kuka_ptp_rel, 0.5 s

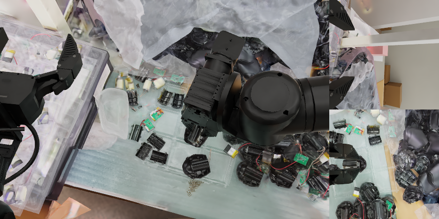R joints -78 -33 103 -116 -162 -27 -76, 351 -43 44, 0 0 -100, -45 -89 0, 21. L joints 7 9 14 -156 12 70 -10, 480 242 257, 95 -13 -29, -14 -99 -1, 108. Camera 175 44 750, 30 -1 -95, -4 -100 0

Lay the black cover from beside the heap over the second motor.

R: PTP_REL {A1 0.64, A2 0.34, A3 0.60, A4 0.90, A5 0.41, A6 0.22, A7 0.86}
R: GRIP(0.0)
